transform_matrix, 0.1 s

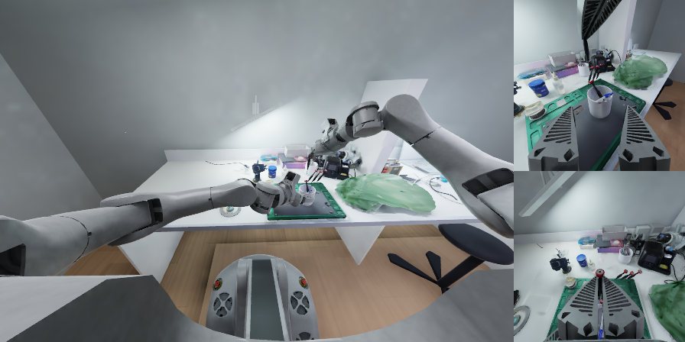R 437 -258 273, 73 10 -68, 7 -99 -7, 7. L 316 -196 127, 64 -58 -50, -67 -74 0, 117. Base. Camera -236 28 577, 87 -1 -50, -2 -100 0
right matrix: 0.680 0.074 0.730 0.437 -0.001 -0.995 0.102 -0.258 0.734 -0.070 -0.676 0.273; gripper: 0.007
left matrix: 0.366 -0.675 0.641 0.316 -0.337 -0.738 -0.584 -0.196 0.867 -0.002 -0.498 0.127; gripper: 0.117
base: 0.000 0.000 0.000

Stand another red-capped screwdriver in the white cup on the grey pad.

right matrix: 0.693 0.117 0.711 0.418 0.048 -0.992 0.116 -0.247 0.719 -0.047 -0.693 0.264; gripper: 0.000
left matrix: 0.365 -0.675 0.642 0.317 -0.337 -0.738 -0.585 -0.196 0.868 -0.003 -0.497 0.128; gripper: 0.118
